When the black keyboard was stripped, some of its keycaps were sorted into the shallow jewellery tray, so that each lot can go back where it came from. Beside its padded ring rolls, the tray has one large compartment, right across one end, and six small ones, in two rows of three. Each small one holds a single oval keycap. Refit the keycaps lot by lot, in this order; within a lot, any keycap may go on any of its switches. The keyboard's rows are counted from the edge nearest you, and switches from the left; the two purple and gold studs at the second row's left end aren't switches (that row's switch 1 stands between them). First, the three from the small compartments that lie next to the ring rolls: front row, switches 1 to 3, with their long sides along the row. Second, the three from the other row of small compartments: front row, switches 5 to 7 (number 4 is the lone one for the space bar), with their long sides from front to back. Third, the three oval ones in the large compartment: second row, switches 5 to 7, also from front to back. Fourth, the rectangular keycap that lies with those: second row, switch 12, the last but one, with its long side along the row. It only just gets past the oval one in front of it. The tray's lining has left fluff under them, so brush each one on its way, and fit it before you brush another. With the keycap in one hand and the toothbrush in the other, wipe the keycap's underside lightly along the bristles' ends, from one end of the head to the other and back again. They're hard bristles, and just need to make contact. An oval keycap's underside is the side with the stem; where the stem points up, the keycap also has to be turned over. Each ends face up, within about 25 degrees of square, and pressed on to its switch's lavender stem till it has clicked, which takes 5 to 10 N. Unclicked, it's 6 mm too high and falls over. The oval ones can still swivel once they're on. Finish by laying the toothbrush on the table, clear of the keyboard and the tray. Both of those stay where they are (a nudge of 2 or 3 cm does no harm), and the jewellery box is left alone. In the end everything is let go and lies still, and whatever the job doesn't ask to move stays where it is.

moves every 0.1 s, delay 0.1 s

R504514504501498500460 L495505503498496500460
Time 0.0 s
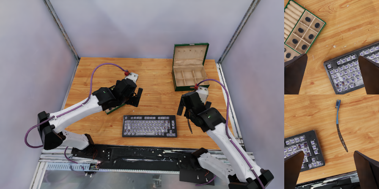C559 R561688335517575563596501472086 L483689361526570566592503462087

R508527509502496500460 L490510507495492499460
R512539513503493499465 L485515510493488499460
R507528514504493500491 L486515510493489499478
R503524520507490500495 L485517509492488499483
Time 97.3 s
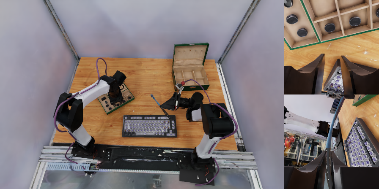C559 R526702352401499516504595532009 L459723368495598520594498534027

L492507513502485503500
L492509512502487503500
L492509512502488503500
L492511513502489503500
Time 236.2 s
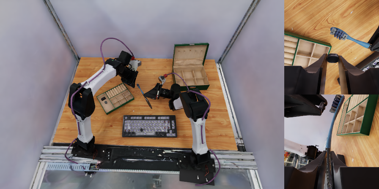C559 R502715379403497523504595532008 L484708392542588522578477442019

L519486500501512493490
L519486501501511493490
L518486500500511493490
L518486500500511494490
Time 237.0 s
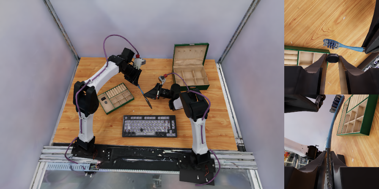C559 R502715379403497523504595532008 L489707394548586517568476431019

L510489495499504495490
L510490495499504495490
L510489496500503495490
L509490497500503495490
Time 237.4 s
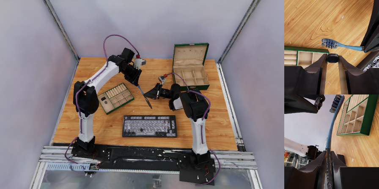C559 R502715379403497523504595532008 L490706393549586516567475430019

L506492498500502496490
L503494499
L501496500
L499498501
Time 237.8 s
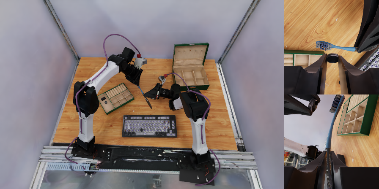C559 R502715379403497523504595532008 L492705393552584514564472428019

L499498501
L499499501
L499499501
L499499501
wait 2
L502499501501502499490
L505499502501504497490
L504499502501503497490
L504499502501503497490
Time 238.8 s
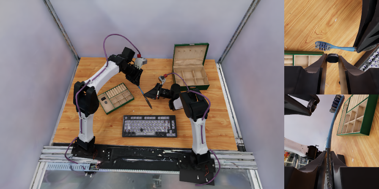C559 R502715379403497523504595532008 L493704393553584514563472427019

L504501502
L504501502
L503501502
L503501502
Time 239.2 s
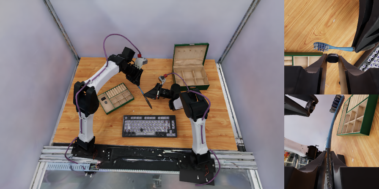C559 R502715379403497523504595532008 L493704392554583513561471426019

L503501502
L502501502
L502502502
L501502501
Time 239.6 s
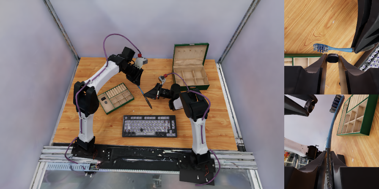C559 R502715379403497523504595532008 L494703393555582513560471426019

L500502500
L500503500
L499503500
L500503500
L499503499
L500503499
hold
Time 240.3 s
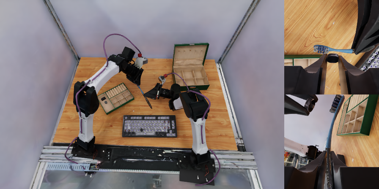C559 R502715379403497523504595532008 L494704393556582513560471425019

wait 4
L498506501500502502490
L498510502501505503490
L497513503502507504490
L497512503502507504490
L497506503502506503490
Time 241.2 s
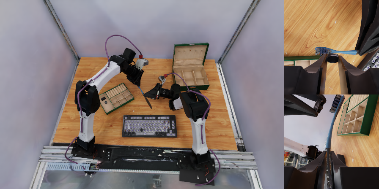C559 R502715379403497523504595532008 L494708393554583511558472423019

L498503502502504502490
L498502501501502502490
L498503500499501502490
L498504500
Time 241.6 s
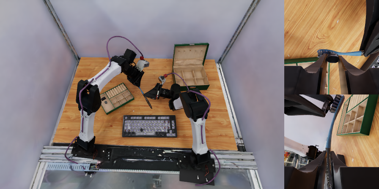C559 R502715379403497523504595532008 L493710394554584510555474421019

L498504500
L498503500
L498501500
L498501500
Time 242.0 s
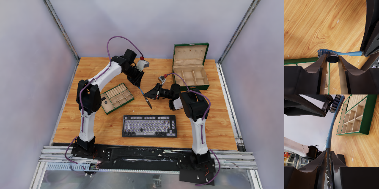C559 R502716379403497523504595531008 L493710394553584509555474421019

L498501500
L498501500
L498501500
L498501500
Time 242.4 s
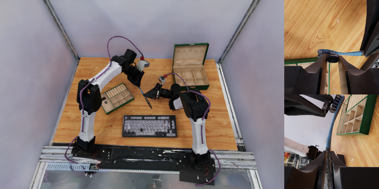C559 R502716379403497523504595531008 L493710394553584509555474421019

L498501499
L498501499
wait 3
L497502501504506501490
L495502503508512502490
L495503505511517503490
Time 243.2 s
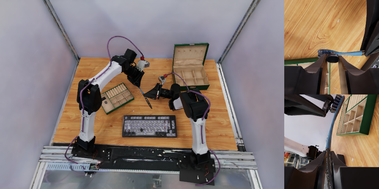C559 R502715379403497523504595531008 L493711394553584509553475419019

L494503506513519504490
L494503507514520504490
L494503508515521504490
L494502509516522504490
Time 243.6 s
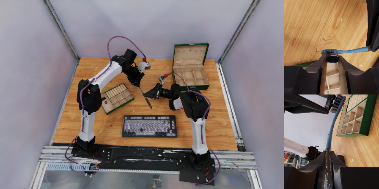C559 R502715379403497524504595531009 L493711395553584508538485409019

L495502509516522504490
L495502507512516504490
L496502505508510503490
L497502503505505502490
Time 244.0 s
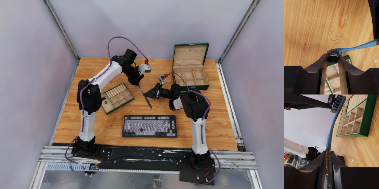C559 R502715379403497524504595531009 L492711397553585508520497402019

L497501502503502501490
L497502502
L497501501
L497501501
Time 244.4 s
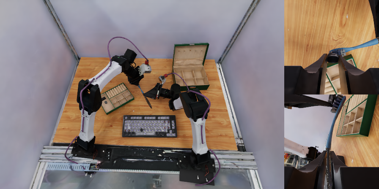C559 R502715379403497524504595531009 L492711398553585508517499401019

L497501501
L498500502
L498500502
L498500502
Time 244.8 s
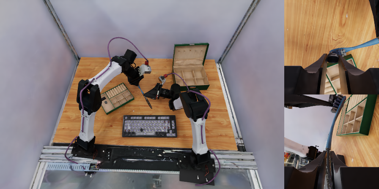C559 R502715379403497523504595531009 L491712397552585508517499401019

L498499502
L499499501
hold
hold
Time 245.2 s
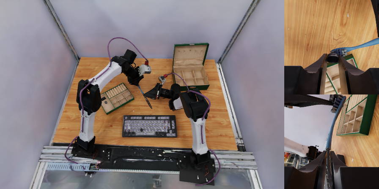C559 R502715379403497523504595531009 L491712398552585509517500401019

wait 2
L500499501501502500490
L500499502503505501490
L500499502503505501490
L500499502503504501490
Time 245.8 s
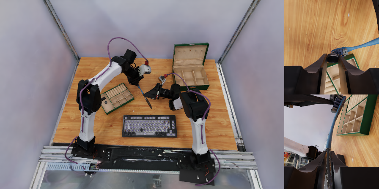C559 R502715379403497523504595531009 L491712398552585509516502401019

L500499499498497500490
L501499496493490499490
L501499494489484498490
L502499493487480497490
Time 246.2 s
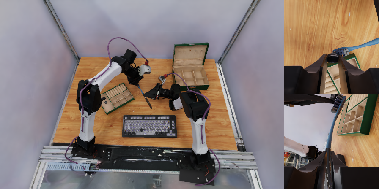C559 R502715379403497522504595531009 L491712398551585510517501401019

L503499491485478496490
R500500502 L505499490484478496490
R500500502 L506498488483478496490
R500500502 L508498486482478495490
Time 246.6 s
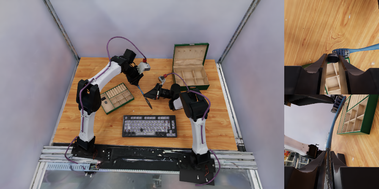C559 R502715378402497521504595532009 L490712398551585512535492407019

R500500503 L509498484481478495490
R500500503 L511498483480478495490
R500501503 L511498483484484495490
R500501503 L510498484487490496490
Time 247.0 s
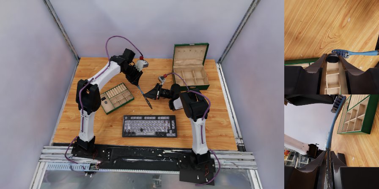C559 R502715378402496521503595532009 L490711398551585514553482417019

R500501503 L509499485490495497490
R500501503 L510499485491498497490
R500501503 L509499485492499497490
R500501503 L509499485493500497490
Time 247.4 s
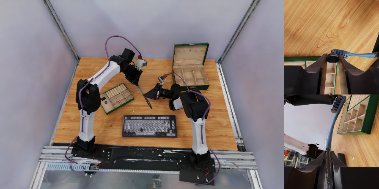C559 R502715378402496521503595532009 L490711398550585514559478422019

R500501503 L509499486493500498490
R500501503 L509499486494501498490
R500501502 L508499487495502498490
L507500490496503498490
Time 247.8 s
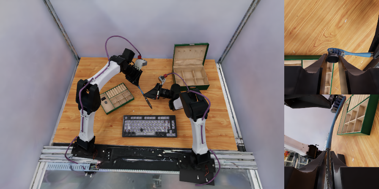C559 R502715379403496522504595532009 L491711396551585512561475425019

L505500495499502499490
L504500498
L503500501
L503500501
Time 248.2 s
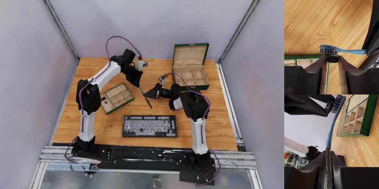C559 R502715379403496523504595532009 L492711394552585509560472425019

L502500501
L502500502
L502500502
L501500503
L499500504
L499500504
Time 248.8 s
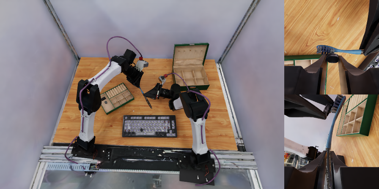C559 R502715379403497524504595531009 L492711393552585508559471424019

L499500504
L499500503500499500490
L500500503500498499490
L501486499498491497490
L503473496496485494490
L504476481499490496490
L503481468503499499490
R500502500 L501485462507505501490
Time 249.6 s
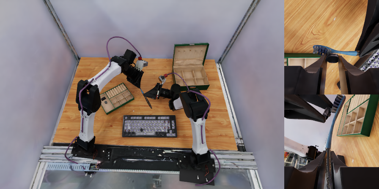C559 R502714379403495523504594534009 L494710390553585508564467430019

R500504500497500499492 L501489463510509502490
R500505500496500499492 L497492469513510503490
R500504500496500499492 L494495475515511503490
R500504500496500499492 L494497476516512504490
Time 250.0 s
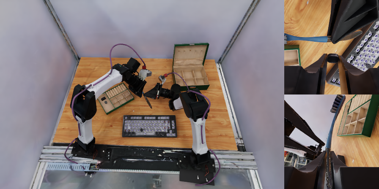C559 R502714379403495522503594535009 L496711373551586501556468424019

R500504500497500499492 L496497476517513504490
R500503500 L497497478517512504490
L498498477517513504490
L499499477518513504490
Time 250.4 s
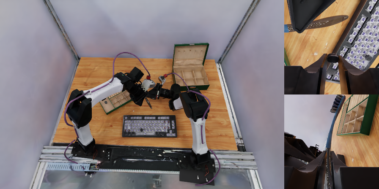C559 R502715379403497523504595532009 L497714360547588498544475414019

L499499479517512504490
L501500478517512504490
L503500479517512504490
L502500481516511503490
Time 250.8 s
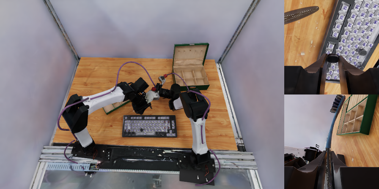C559 R502715379403497523504595531009 L499717347542590498529484406019

L504501480516511504490
L505501479516511503490
L506500481516511503490
L505501484515510503490
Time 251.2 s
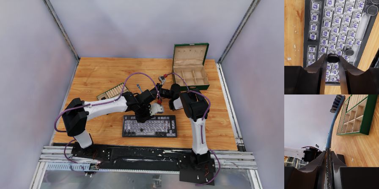C559 R502715379403497523504595531009 L501721334537593498514492401019

L504500490513507502490
L503500496512505501490
L502501499511504501490
L501502502510503501490
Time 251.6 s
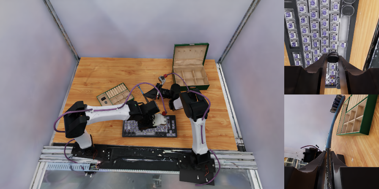C559 R502715379403497523504595531009 L504722325534594499502498400019

L500501506509501501490
L498504510508500502490
L497506513507499503490
L496509513507498503490
